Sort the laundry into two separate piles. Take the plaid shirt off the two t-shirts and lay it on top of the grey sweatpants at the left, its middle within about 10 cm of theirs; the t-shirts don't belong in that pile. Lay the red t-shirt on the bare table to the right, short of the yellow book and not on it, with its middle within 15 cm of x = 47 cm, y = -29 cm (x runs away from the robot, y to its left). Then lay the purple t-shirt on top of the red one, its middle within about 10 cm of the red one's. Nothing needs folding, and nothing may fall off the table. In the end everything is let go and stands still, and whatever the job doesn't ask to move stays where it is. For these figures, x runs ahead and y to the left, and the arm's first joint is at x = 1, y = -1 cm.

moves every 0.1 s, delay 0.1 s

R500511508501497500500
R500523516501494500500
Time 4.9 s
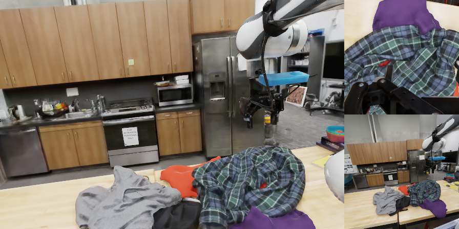C515 R568565413500600491404497473088e600476306

R501535524502491500500
R502543528502490500500
R503543527502490500500
R502543528502489500500
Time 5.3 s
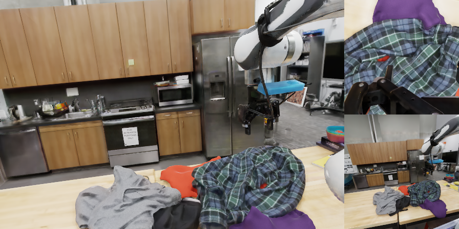C515 R568573419500600493406497467088e599475312

R502542529503488500500
R501539527503489500500
R500540528503489500500
R500539527503489500500
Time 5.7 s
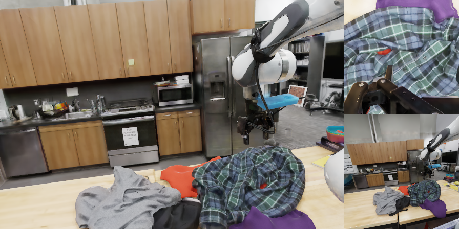C515 R568585427500600495409498458088e596473323

R500537526503489500500
R500527520502491500500
R500522518502492500500
R499517518502493500500
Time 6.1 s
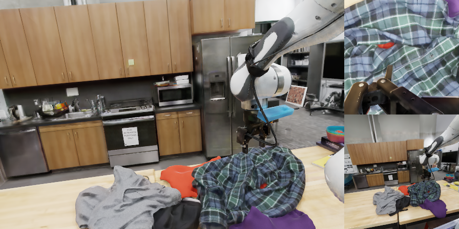C515 R568596432500600496413498451088e593472333

R499514518503494500500
R499513517503494500500
R499512515502495500500
R499510513502495500500
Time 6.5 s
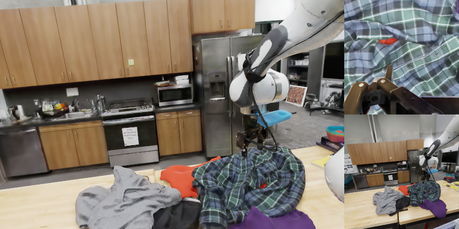C515 R568600436500600498415499447088e592473338

R499508512502496500500
R499508512502496500500
R499507511502496500500
R499506511501496500500
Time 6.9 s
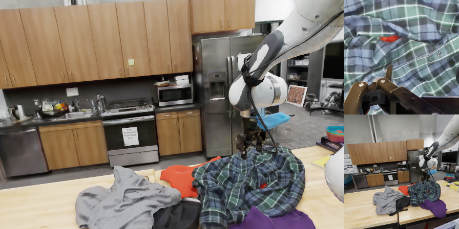C515 R568603438500600499417499444088e591473342

R499504509501497500500
R499501508
R499500507
R499499506
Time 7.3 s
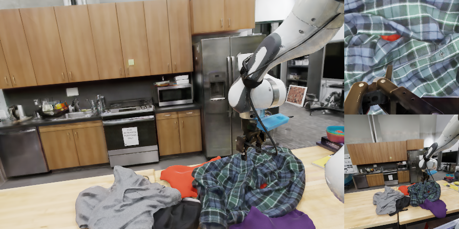C515 R569605439501600498418499443088e590473344

R499499505
R499499505
R499499504
R499500503
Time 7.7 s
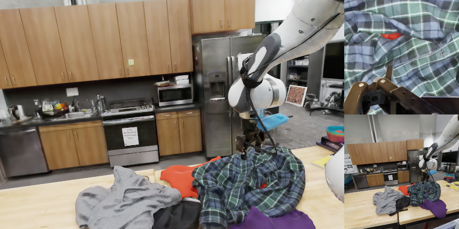C515 R568605439500600499418500443088e590474344

hold
hold
hold
hold
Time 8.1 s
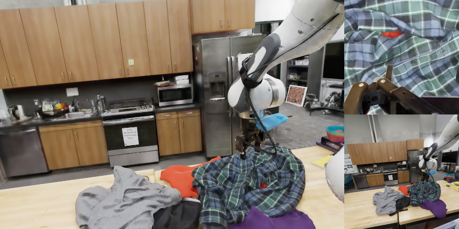C515 R568605440500600499419500442088e590474345

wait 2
R501512508
R501524516
R501527518
R500537517
R499543516
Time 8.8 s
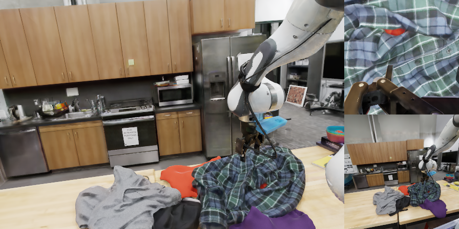C515 R569609443501600500419501442088e589475350

R498547515
R498538512
R498539508
R498541506
